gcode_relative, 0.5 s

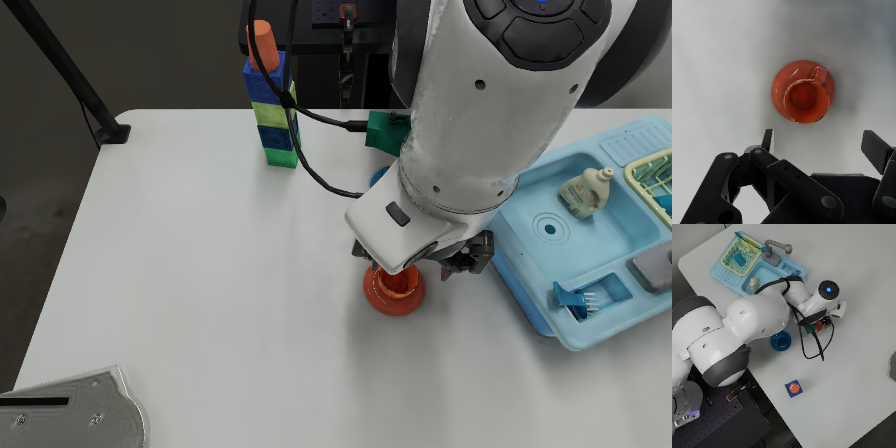R 651 -46 118, 1 0 -100, 18 98 0, 85. Camera 813 -144 558, -46 1 -89, 3 100 0

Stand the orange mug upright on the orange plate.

G91 G1 X-0.9 Y0.0 Z5.7 A0.1 B-0.1 C0.0 S87.4
